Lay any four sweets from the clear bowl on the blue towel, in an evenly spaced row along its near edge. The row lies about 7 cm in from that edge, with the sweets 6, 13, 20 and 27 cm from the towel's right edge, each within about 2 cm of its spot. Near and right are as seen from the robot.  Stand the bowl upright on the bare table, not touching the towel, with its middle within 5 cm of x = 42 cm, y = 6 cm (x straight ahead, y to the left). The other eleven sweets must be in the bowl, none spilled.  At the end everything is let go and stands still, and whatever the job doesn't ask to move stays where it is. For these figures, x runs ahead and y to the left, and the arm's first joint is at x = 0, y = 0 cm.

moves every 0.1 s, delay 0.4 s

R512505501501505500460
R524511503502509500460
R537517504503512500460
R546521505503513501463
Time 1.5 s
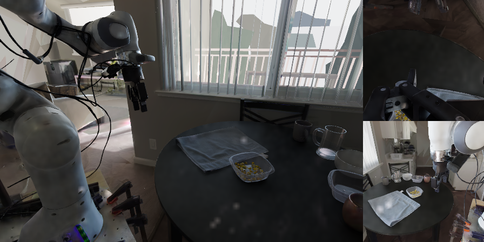C524 R457570420515597479451525583089e387474334

R547522505502512501473
R548522507501512501484
R548521509501512501494
R547518511501512501500
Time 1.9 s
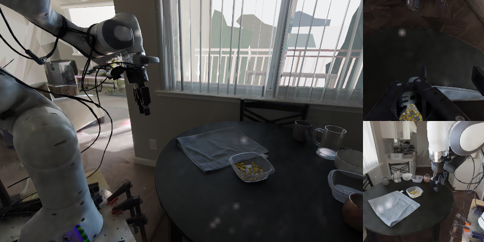C524 R464573421514597481458523588054e390473338

R548518511502512501500
R549519512502512501500
R548518511502512500500
R549519511502512500500
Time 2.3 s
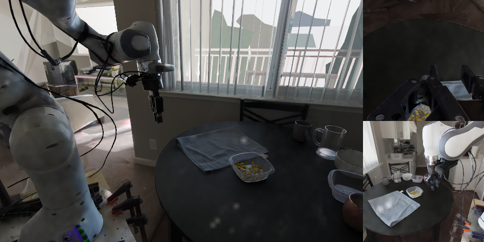C524 R477579421512598482467521592038e398470346

R550520511502512501500
R548519511502511501500
R550520511502512501500
R551521511502512501500
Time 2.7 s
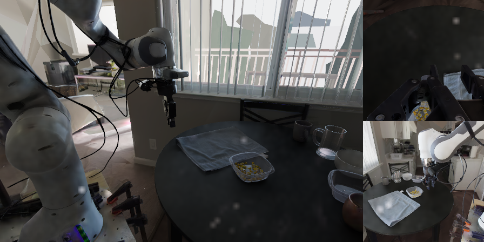C524 R489585423510598483478519596038e410468353

R549520511502512500500
R550521511502512500500
R551521511502512500500
R550521511502511500500
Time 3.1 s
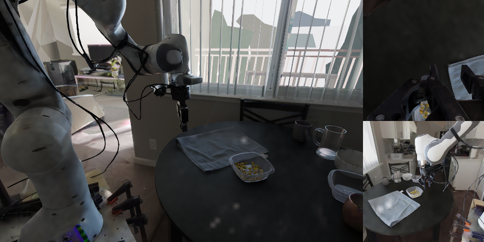C524 R501590424507599485488516598038e422468359

R551521511502511500500
R552522511502512500500
R551521510502511500500
R552522510502512500500
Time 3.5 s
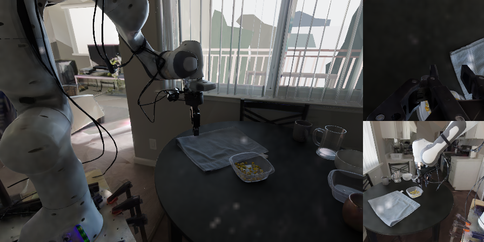C524 R512595426506599486497514599038e434470362

R553522510502512500500
R552521510502511500500
R553522510503511500500
R554522510503512500500
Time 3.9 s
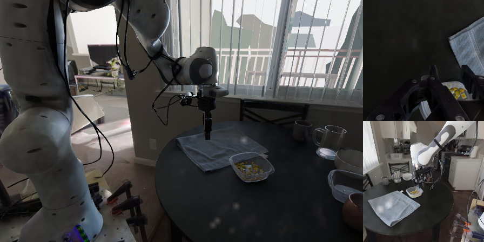C524 R526601428504599488509512599037e447475366

R552521509502512500500
R553522510502512500500
R553522510502512500500
R551522509502511500500
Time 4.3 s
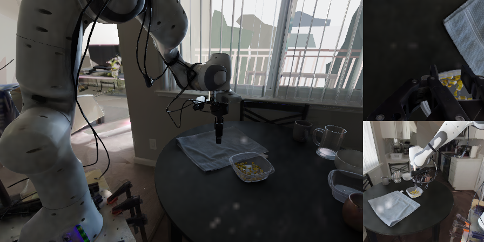C524 R539607429502600490519509598037e458482369

R549521509502512500500
R546520508501511501500
R541517508501511501500
R534514507501509502500
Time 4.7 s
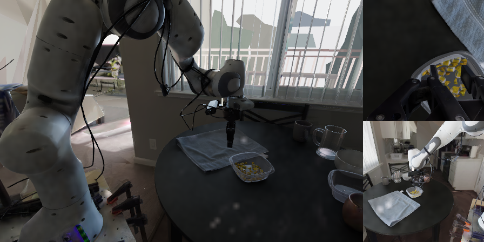C524 R552613431502600493529506595037e467489371

R527510507501511502500
R522508507502514502500
R519506506502515502500
R516505505502514502500
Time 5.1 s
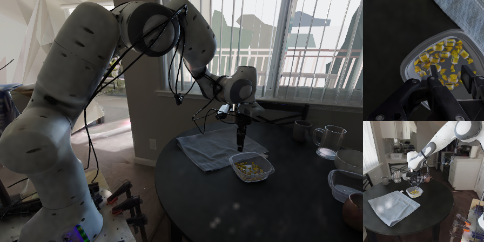C524 R563618432503600495538504592037e475497373

R514504504502513502500
R512504504502512502500
R512503504502512502500
R512503504502512502500
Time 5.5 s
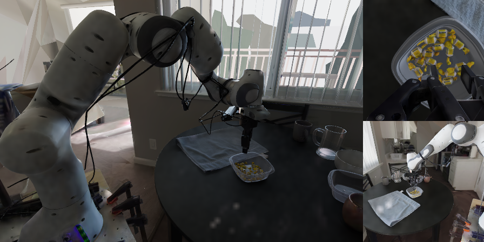C524 R569621433502600497549501587037e478502374

R510503503501509502500
R507502503500506502500
R505501503500504502500
R503500502500503502500
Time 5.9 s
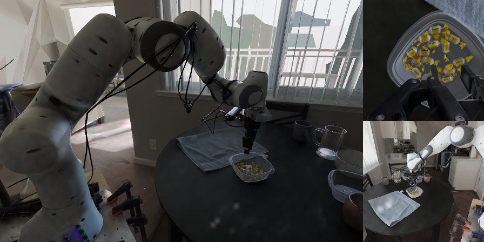C524 R571622434501600500557499582037e480504375

R502499502500503502500
R502499502499502502500
R502499502
R502500502
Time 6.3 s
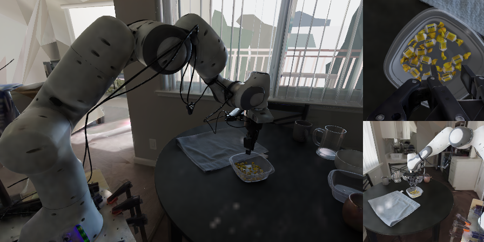C524 R573622434501600501560499580037e481506375

R501501501
hold
hold
hold
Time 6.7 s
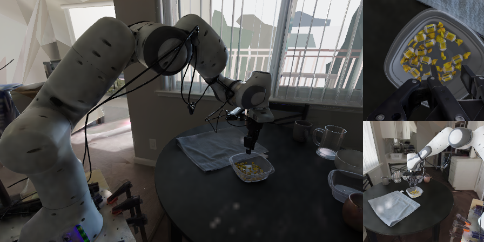C524 R573622435499600500561500579037e481506375

hold
hold
hold
R502511502500498500489
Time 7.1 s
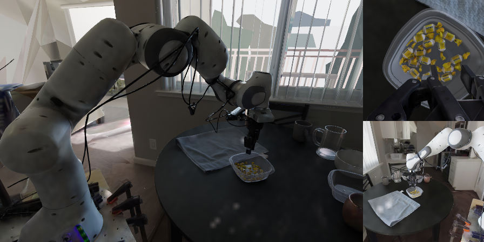C524 R573622435499600500562501579037e481507376

R505523504500496500489
R507537506500494499492
R511546508501493499500
R512538507501493498500
R512535505501493497500
R512531504501492497500
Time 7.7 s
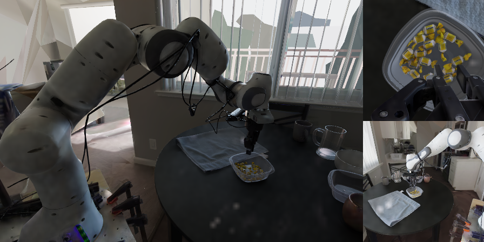C524 R573626435498600499561502579026e482510377

R511521503500493497500
R510518502500494496500
R510516502500495496500
R509516502500496496500
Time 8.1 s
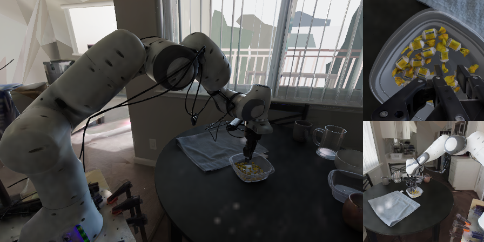C524 R573637436497600500558502582026e485517378

R508516501500496496500
R508512501500496496500
R508511501500497497500
R508510501501497497500
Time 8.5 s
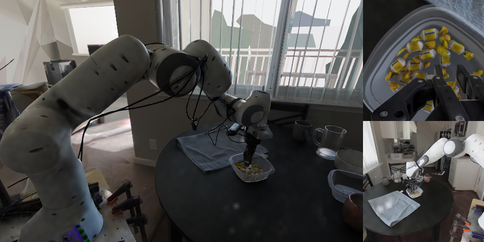C524 R574642436497600500556502583026e487520379

R507509501501497497500
R505508500501497497500
R503505501501497497500
R501503501500497497500
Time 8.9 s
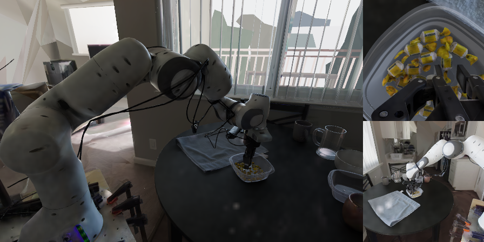C524 R574645436497600500556502583026e487522379

R500502501500497497500
R499502501500497497500
R499502500500497497500
R500502499500497497500
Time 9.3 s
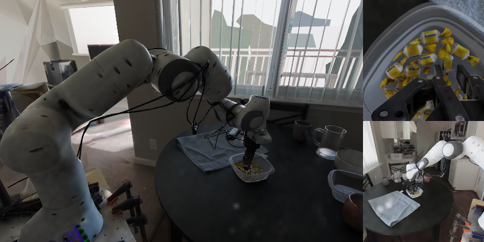C524 R574647436497600500556502583026e487523380

R501502498500497497500
R501502498500497496500
R501502498500497496500
R500501498500498497500
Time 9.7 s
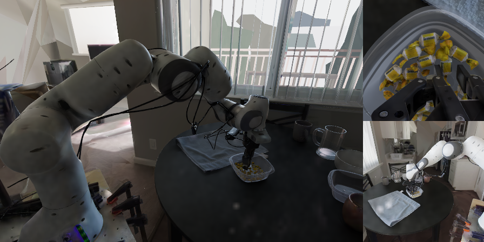C524 R573647437497600500555502583026e487523380

R498499498
R499497498
R498497498
R498497498
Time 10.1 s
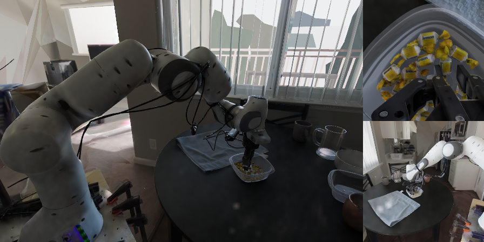C524 R574648437499600500554500584026e487523380

R499497498
R500498499
R500498500
hold
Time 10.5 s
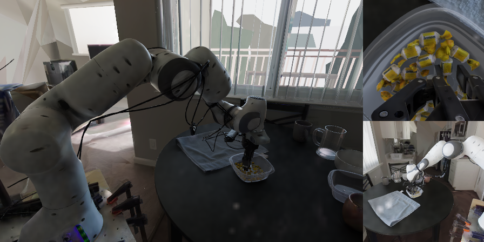C524 R573648437500600500553500585026e487522380

hold
hold
hold
R500501500500500501473
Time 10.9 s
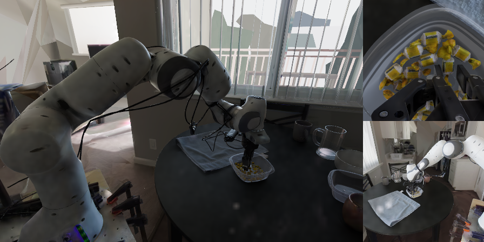C524 R573647437500600500553500585026e487522380

R499501500500500501473
R498501500500500501476
R498501499500500501487
R498490498500500501487
R497480497500500501487
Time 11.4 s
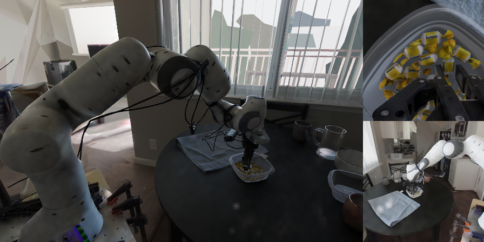C524 R573647437500600500553500585013e487521380

R496461495500498501490
R493445492500495501490
R479439496500488502490
R465440501500482503490
R452459509500479503490
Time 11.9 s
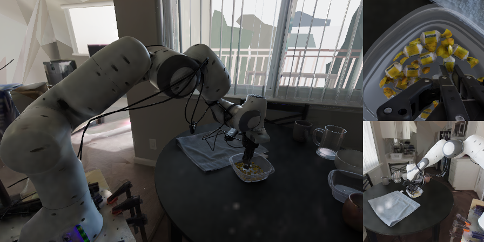C524 R574644437501600500553499585013e486518379

R445477513500479503490
R447492512499481502490
R451501513499482501490
R454504515500482500490
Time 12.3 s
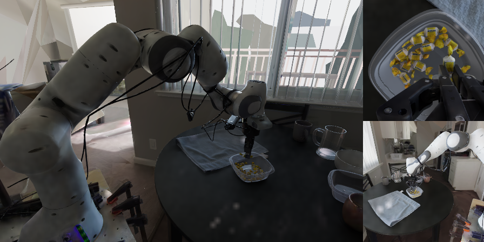C524 R570627438502600501541499591013e481508377

R459504516500482500490
R459507516501482499490
R460509517501481499490
R463510515501483499490
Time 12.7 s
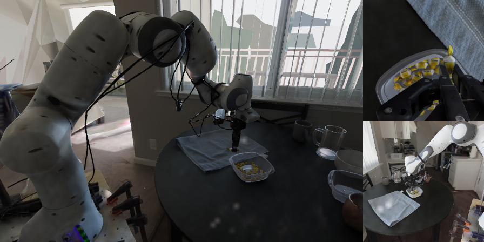C524 R554626443499600500523501597013e476500376

R468517512501482499490
R475520509501483499490
R481522507501484499490
R487519506501488499490
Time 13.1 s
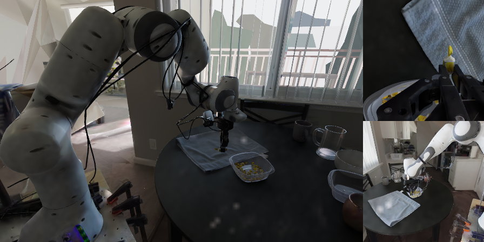C524 R542630448499600500505500600013e473498377

R493518506501484499490
R496518507501480500490
R499518507502478500490
R501517508502479500490
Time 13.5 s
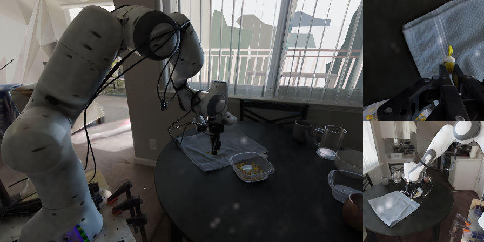C524 R534635449499600499490501599013e473498378

R502516507503482500490
R503515507503485501490
R503514506503488501490
R504514506502490500490
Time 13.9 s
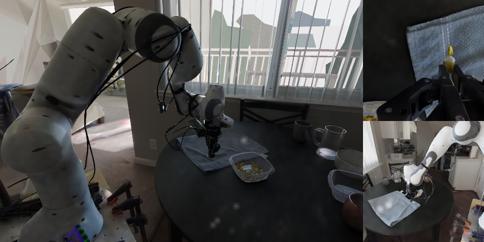C524 R532639448500600498470502595013e474499379

R504511507502493500490
R504509508503496500490
R505506509503498500490
R505505509503498500490
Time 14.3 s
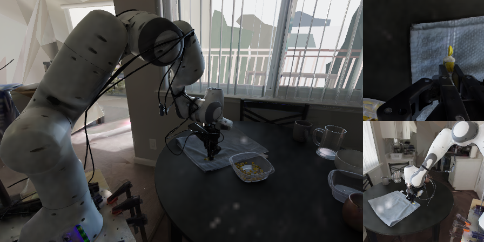C524 R531642448500600498458502591013e475501379

R505504508
R505504508
R505504507
R505503505
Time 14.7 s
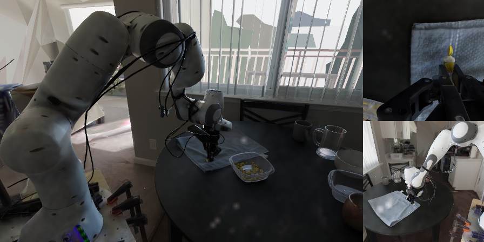C524 R531643448500600498455502589013e476502379

R504502504
R503501503
R501500502
hold
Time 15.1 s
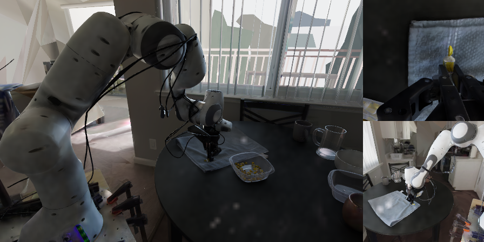C524 R531644449500600500454500589013e477502378

hold
hold
hold
hold
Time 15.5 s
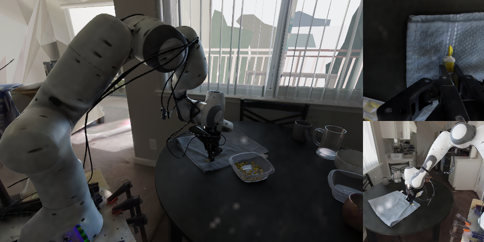C524 R532644450500600501454499589013e478504378

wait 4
R499499498499500500514
R498499498499500500510
R498499497499500500510
R497499497
R497487495
R497475494
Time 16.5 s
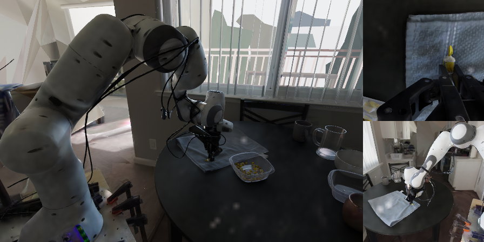C524 R532644450500600501454499589021e478504378

R504459489499501500515
R511446484499502501515
R521450478499502501512
R528459474500502502500
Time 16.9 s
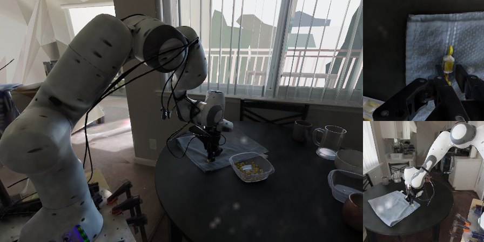C524 R533643450500600501454499589023e477502377

R528473476
R531484479501502503500
R534490482501502503500
R532493486501502503500
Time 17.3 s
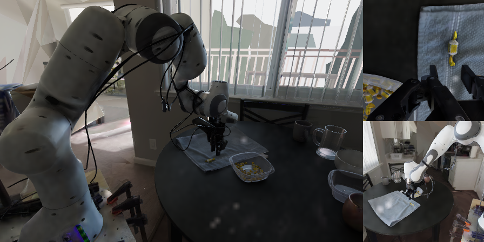C524 R539630446502600499455501589038e475498374

R536495487502502503500
R540498487502502503500
R538499488502502503500
R539500488502502502500
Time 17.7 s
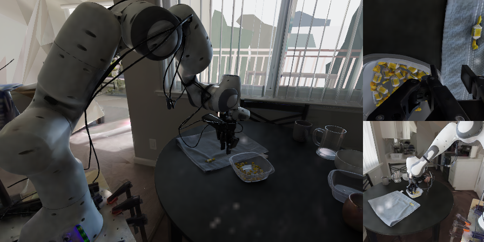C524 R550625439502600499456502590038e475496370

R537500490502502502500
R533500492502502503500
R527501495502502503500
R522501497502502503500
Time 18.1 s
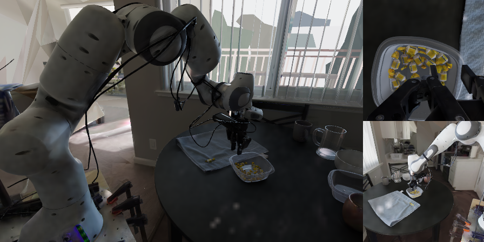C524 R560623433502600499457502590038e478499368

R519502499502502502500
R513503501502502502500
R511502501502502502500
R510502500502502503500
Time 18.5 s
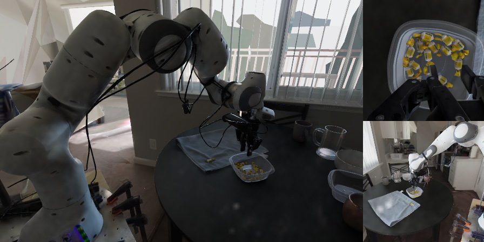C524 R569622430502600499458502591038e481502368

R510501499502502503500
R511501499502502502500
R512502499502502502500
R511502499502502502500
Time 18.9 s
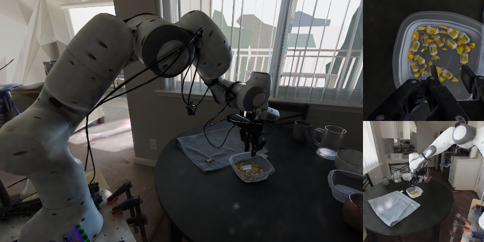C524 R572622429502600499460502592038e482504368

R509502500502501502500
R507503501502501502500
R504503502502501502500
R503503502502501503500
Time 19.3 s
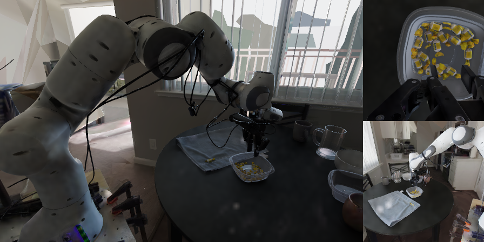C524 R575621428502600499461502592038e483505367

R502503502502501503500
R502502502
R502502502
R502502501
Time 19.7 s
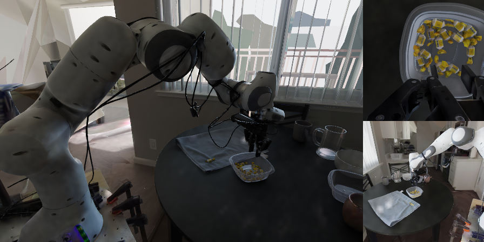C524 R576621428502600499461502592038e484506367

hold
hold
hold
hold
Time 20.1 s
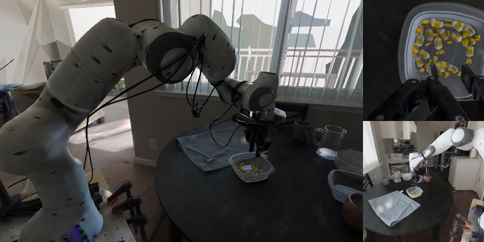C524 R576622428500600500462499592038e484507368

hold
R500511501499500499488
R501524501499500499488
R502538502499500499492
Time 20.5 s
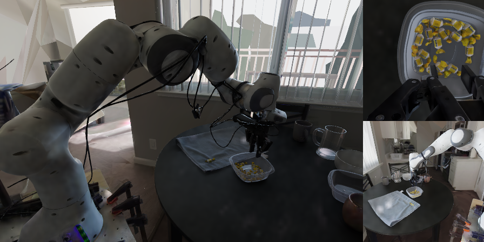C524 R576622428499600501462499593038e485508368

R505548504
R507539505
R509535505500499497500
R509530504500499496500
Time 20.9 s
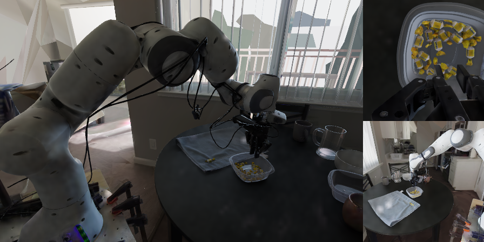C524 R575626428498600500462499593026e486510368

R510520503500499496500
R509517503500499496500
R508515503499499496500
R508515503499499496500
